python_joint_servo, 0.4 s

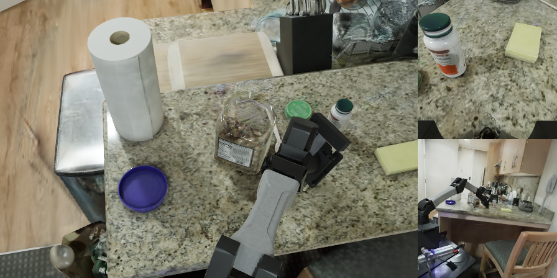R joints 8 155 134 -18 26 19, 666 37 17, 76 -33 -57, -39 -92 1, 38. Camera 144 6 817, 47 30 -83, 55 -83 1
arm.servo_j([0.146, 2.706, 2.332, -0.309, 0.447, 0.327])
arm.gripper.move(0.038)

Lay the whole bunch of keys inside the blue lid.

arm.servo_j([0.146, 2.706, 2.346, -0.331, 0.445, 0.333])
arm.gripper.move(0.033)
